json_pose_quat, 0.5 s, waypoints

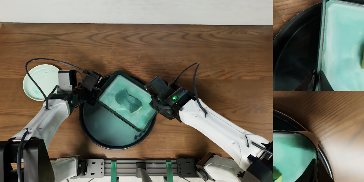R 246 -86 100, 24 0 -97, -57 -81 -14, 3. L 319 184 78, 43 -46 -78, -51 -83 21, 5. Camera 63 32 788, 34 -2 -94, 0 -100 2
{"right": {"position": [0.246, -0.086, 0.100], "rotation": [0.037, -0.944, 0.306, -0.115], "gripper": 0.003}, "left": {"position": [0.319, 0.184, 0.078], "rotation": [0.184, 0.916, -0.223, 0.279], "gripper": 0.005}}

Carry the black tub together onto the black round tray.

{"right": {"position": [0.209, -0.031, 0.071], "rotation": [0.034, -0.940, 0.307, -0.145], "gripper": 0.000}, "left": {"position": [0.289, 0.232, 0.068], "rotation": [0.194, 0.891, -0.242, 0.331], "gripper": 0.000}}
